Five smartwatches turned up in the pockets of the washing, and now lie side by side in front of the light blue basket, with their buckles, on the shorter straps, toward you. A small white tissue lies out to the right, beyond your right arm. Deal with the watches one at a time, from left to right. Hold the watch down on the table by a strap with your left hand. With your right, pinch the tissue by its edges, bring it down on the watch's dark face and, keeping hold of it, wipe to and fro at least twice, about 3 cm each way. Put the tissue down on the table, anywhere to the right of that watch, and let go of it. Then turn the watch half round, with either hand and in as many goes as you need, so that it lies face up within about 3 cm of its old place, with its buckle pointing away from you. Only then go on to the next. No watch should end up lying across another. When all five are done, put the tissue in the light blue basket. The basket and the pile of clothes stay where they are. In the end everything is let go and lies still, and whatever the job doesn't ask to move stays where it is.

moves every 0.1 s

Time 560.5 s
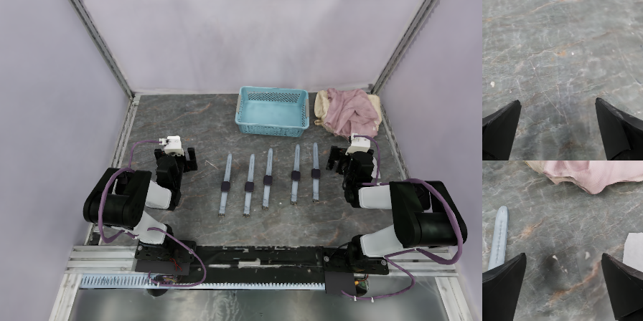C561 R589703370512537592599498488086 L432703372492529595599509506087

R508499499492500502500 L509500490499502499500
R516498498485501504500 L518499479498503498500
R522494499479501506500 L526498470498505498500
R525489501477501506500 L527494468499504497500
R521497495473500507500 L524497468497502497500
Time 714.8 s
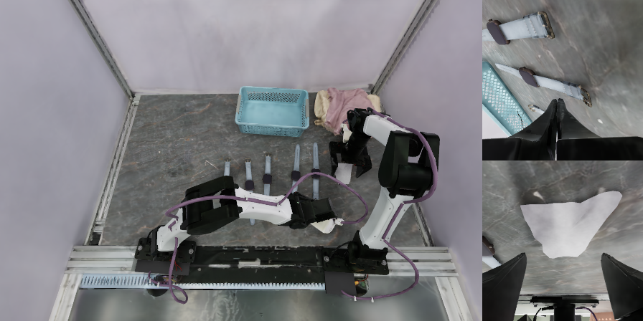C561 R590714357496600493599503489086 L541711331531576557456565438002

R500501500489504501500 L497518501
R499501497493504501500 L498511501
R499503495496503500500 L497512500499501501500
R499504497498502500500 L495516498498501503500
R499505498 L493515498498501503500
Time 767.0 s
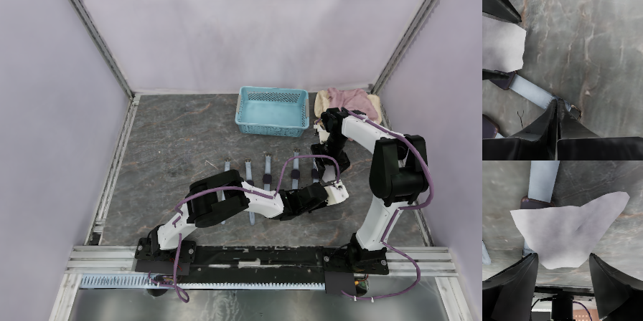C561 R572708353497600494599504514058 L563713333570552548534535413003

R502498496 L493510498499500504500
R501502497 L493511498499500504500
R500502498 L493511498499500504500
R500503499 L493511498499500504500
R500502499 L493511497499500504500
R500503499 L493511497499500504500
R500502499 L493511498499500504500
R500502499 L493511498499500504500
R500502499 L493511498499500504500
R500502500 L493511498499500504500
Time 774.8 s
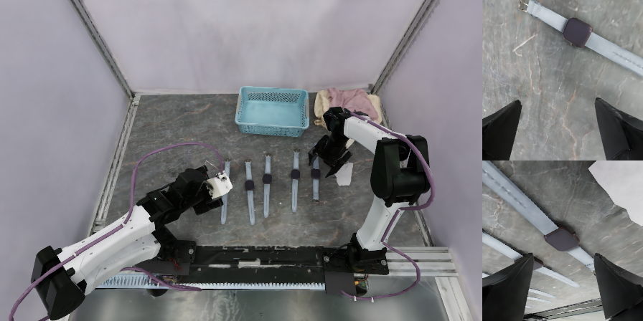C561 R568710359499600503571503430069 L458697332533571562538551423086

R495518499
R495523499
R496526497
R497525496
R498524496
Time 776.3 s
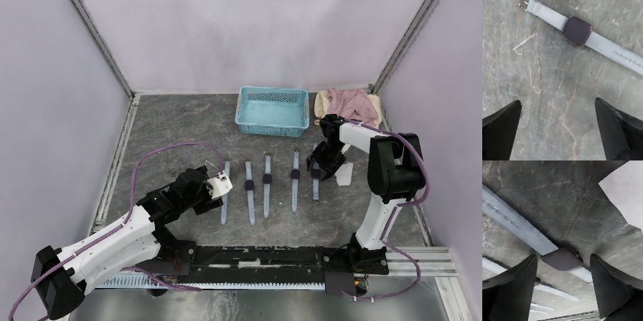C561 R567718359499600503572503431056 L458696332532571562538550423086

R499499500500501501486
R500499500500501501486
R500499500500501501486
R499499500500501501486
R499499500500501501493
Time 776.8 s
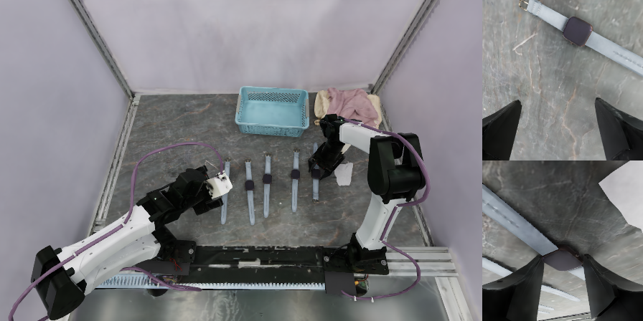C561 R567718359499600503572503431044 L458696332532571562538550423086

R499499500500501500493
R500492500500501500493
R500484500
R499468499
R498451498
R497436497
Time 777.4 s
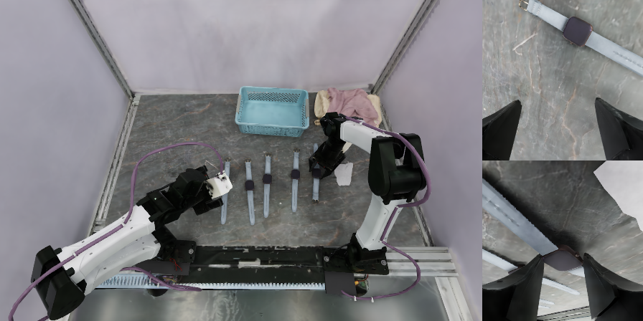C561 R566713358499600502571502430044 L458696332532571562538550423086

R496428496
R497445493
R498466491
R499483490
R499489493
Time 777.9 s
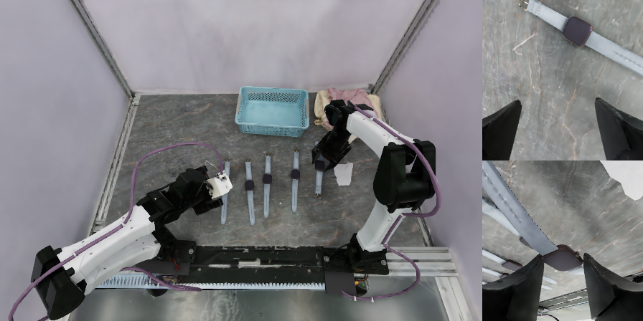C561 R566700358499600504571503430044 L458696332532571562538550423086

R499489497
R499489498
R499490500
R499491501
R499493501
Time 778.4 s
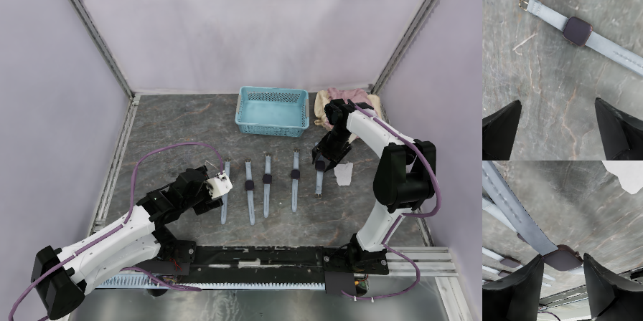C561 R566698357499600503571502430044 L458696332532571562538550423086

R500495501
R500497501
hold
hold
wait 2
R500501501500478500490
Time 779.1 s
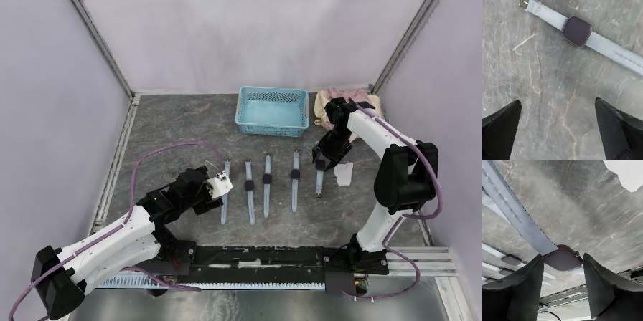C561 R565697357499600504572503430044 L458696332532571562538550423086

R500501501500456500490
R500502500500436499490
R501506498498426498490
R503511496496421497490
R506512496496419496490
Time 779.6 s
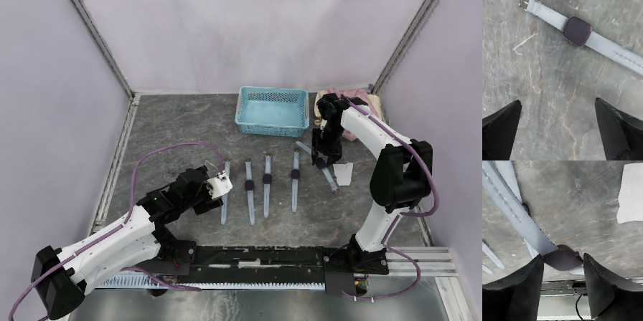C561 R563694359496600505600504493044 L458696332532571562538550423086

R507511498497418497490
R507510499497417497490
R506509500497417497490
R506510500497416497490
R506510498497416496490
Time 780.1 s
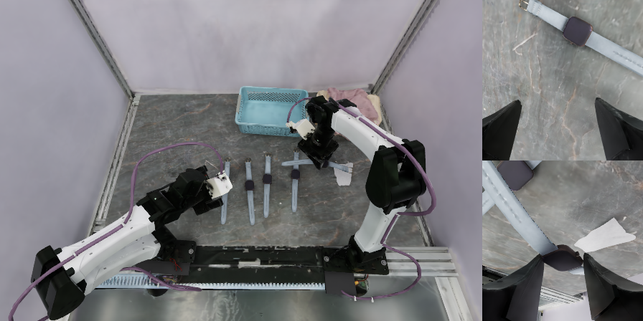C561 R562695358496600500564502577044 L458696332532571562538550423086

R506509497498416497490
R504505500499416498490
R503504503501416499490
R502505505501416499490
R501507504500416498490
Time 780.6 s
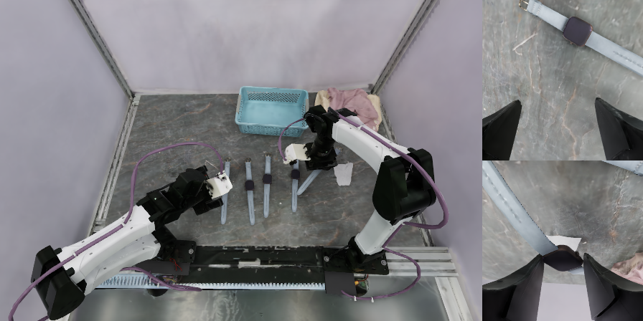C561 R563695355499600497475503597044 L458696332532571562538550423086

R498521503500435499490
R496536501500453499490
R495548499500469499490
R494552500500478500490
R494545504501485500490
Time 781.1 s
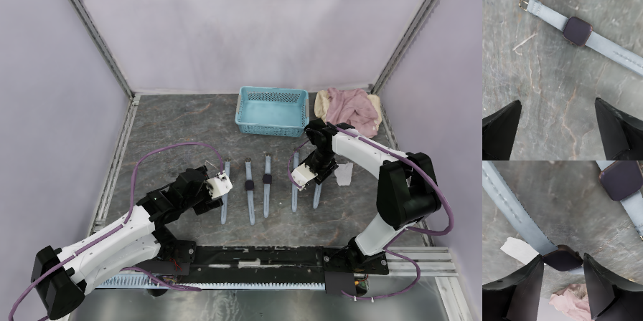C561 R562705353501600496433504574044 L458696332532571562538550423086

R496540505501490500490
R497534504500493500490
R499529501499495499490
R500525499498496499490
R501523497498496499490
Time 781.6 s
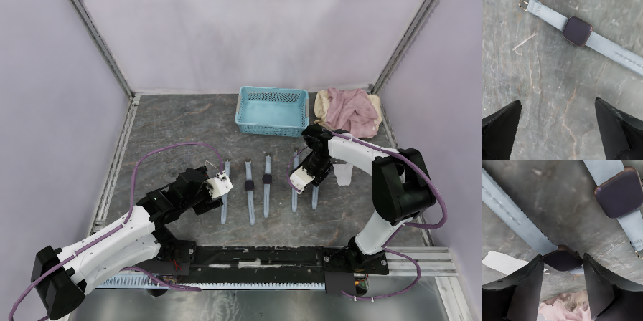C561 R561711355500600499429501571044 L458696332532571562538550423086

R502520495497497499490
R502518493497497498490
R502517493496497498490
R503517493496497498490
R503517493496497498520
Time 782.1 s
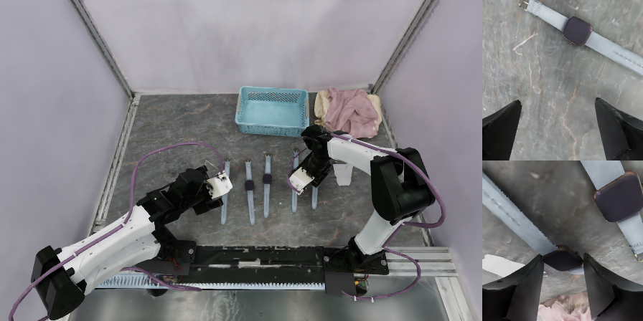C561 R561713355500600499429501570045 L458696332532571562538551423086

R503515493496498498520
R502509496498498499517
R501503499
hold
hold
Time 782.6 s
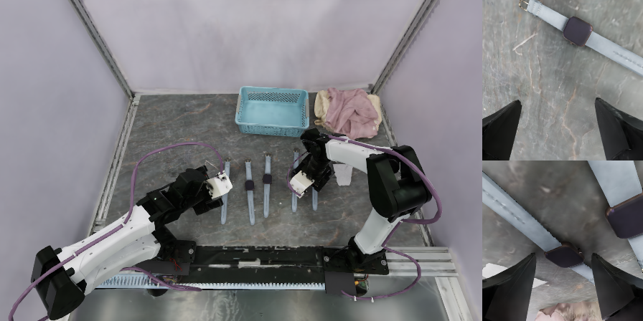C561 R561716354501600497427503568063 L458696332532571562538551423086

hold
R501494499
R501488499
R501476499500506500500
R500465499500511500500
R499465502501534501500
R499471502502556501500
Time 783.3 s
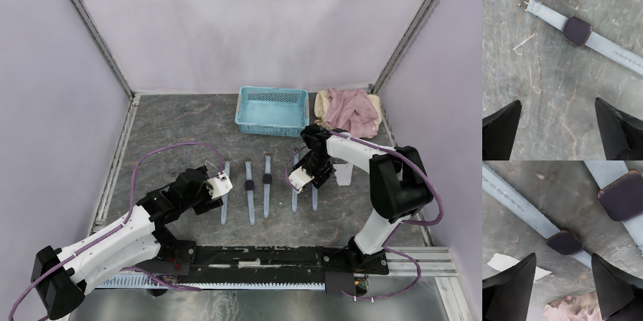C561 R561711355501600497437503577063 L458696332532571562538551423086

R500482498500573501500
R501491494498583501500
R501496493497587501500
R501497493498590501500
R501494494499591501500
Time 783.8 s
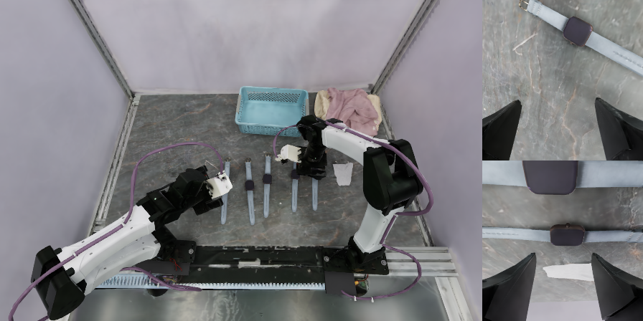C561 R560709356498600497521503598063 L458696332532571562538551423086

R501493496500592502500
R501493498500592502500
R499494499500592502500
R511496501497573501523
R524498502495555500523
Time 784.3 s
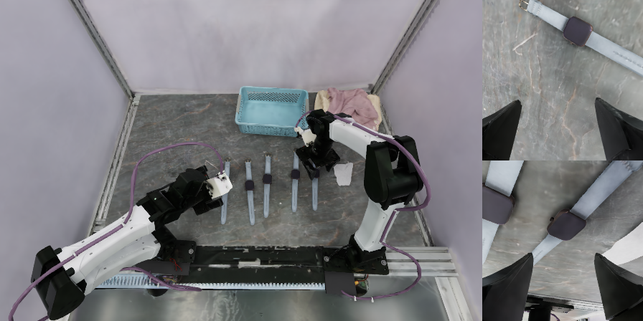C561 R564709356497600500593503537077 L458696332532571562538551423086

R536499502493539500516
R541499501492530500500
R526496501494519501500
R523496502495516501500
R520495502495513501500
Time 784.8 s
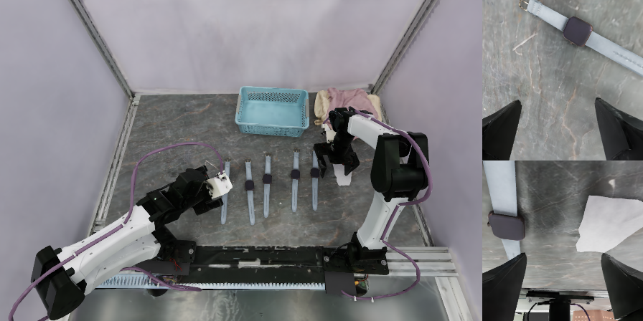C561 R579711356497600493600503507086 L458696332532571562538551423086

R522496502495513501500
R518496501496511501500
R516496500497510501500
R512495501497509501500
R512495502497509500500
